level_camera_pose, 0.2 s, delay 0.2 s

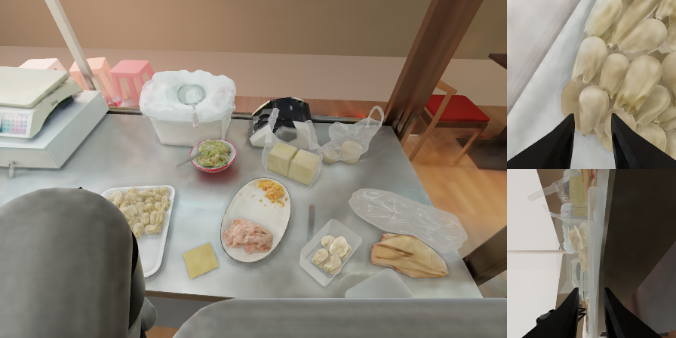R 346 675 160, -41 0 91, 0 100 -1, 21. L -437 630 374, -26 91 33, 79 0 61, 30. Base. Camera 681, 0 71 71, 100 0 0
R586669290459500591500600499021 L391658344474591533579500561030 B500500500

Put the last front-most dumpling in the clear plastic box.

R586669290459500591500600500022 L391660345474591533578500563031
